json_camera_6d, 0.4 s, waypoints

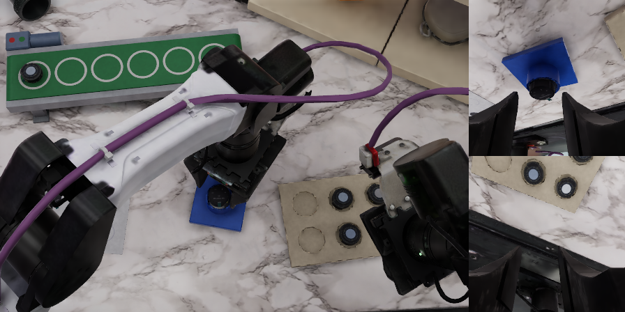R 210 126 742, -17 7 98, 87 -46 18, 43. L -19 43 840, -2 36 93, 84 51 -18, 47. Camera 853, 1 -35 -94
{"right": {"position": [0.210, 0.126, 0.742], "rotation": [-0.463, -0.886, -0.021, 0.869, -0.459, 0.184], "gripper": 0.043}, "left": {"position": [-0.019, 0.043, 0.840], "rotation": [0.540, -0.779, 0.317, 0.841, 0.510, -0.179], "gripper": 0.047}}

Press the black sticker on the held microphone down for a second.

{"right": {"position": [0.210, 0.125, 0.742], "rotation": [-0.463, -0.886, -0.021, 0.869, -0.459, 0.184], "gripper": 0.044}, "left": {"position": [-0.016, 0.038, 0.829], "rotation": [0.547, -0.778, 0.311, 0.837, 0.515, -0.184], "gripper": 0.048}}
